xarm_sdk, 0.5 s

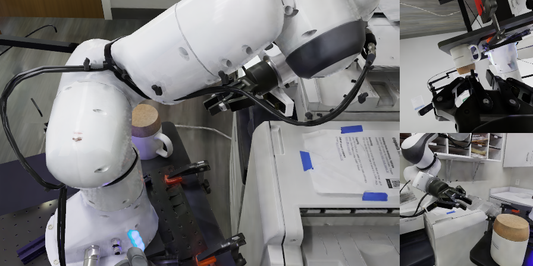R 270 196 141, -95 -8 -29, -2 -95 32, 33. Camera -11 -460 839, 24 63 -74, 93 -36 0
arm.set_servo_cartesian([269.7, 195.7, 141.5, 132.5, 64.6, -45.7])
arm.set_gripper_position(314)

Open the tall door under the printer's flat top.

arm.set_servo_cartesian([320.2, 179.5, 124.5, 142.3, 33.5, -71.0])
arm.set_gripper_position(378)
